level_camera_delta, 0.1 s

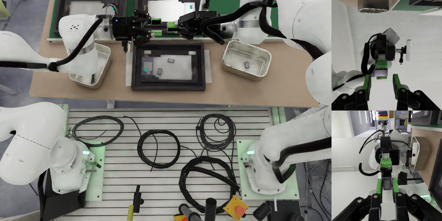R 18 767 562, -100 0 0, 0 100 0, 15. L -25 765 562, 100 0 1, -1 0 100, 39. Camera 973, 0 95 31, 100 0 0

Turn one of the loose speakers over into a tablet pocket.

R500500500500500500485 L503500500500500500500
